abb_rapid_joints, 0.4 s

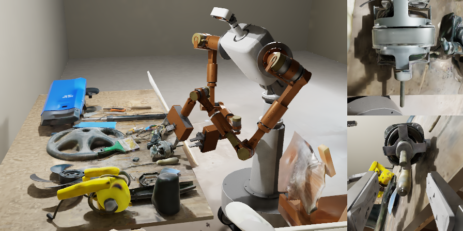R joints 144 -104 -150 -72 -83 73 159, 292 41 51, 99 10 -5, -1 -36 -93, 32. L joints 18 94 -62 -107 -19 104 -67, 425 92 123, 24 -44 -87, 11 -88 47, 84. Camera 991 1677 854, -32 -88 -34, -94 34 0
T_ROB_R: MoveAbsJ [143.6,-104.2,-150.2,-72.1,-83.4,72.9,159.3], vmax, fine, tool0;
T_ROB_R: g_MoveTo 32.4;
T_ROB_L: MoveAbsJ [17.8,93.7,-61.9,-106.7,-19.4,103.8,-66.9], vmax, fine, tool0;
T_ROB_L: g_MoveTo 84.0;

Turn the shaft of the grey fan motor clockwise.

T_ROB_R: MoveAbsJ [143.4,-104.3,-150.3,-72.1,-83.5,73.1,159.3], vmax, fine, tool0;
T_ROB_R: g_MoveTo 31.3;
T_ROB_L: MoveAbsJ [17.5,93.6,-62.1,-107.4,-19.6,104.8,-67.1], vmax, fine, tool0;
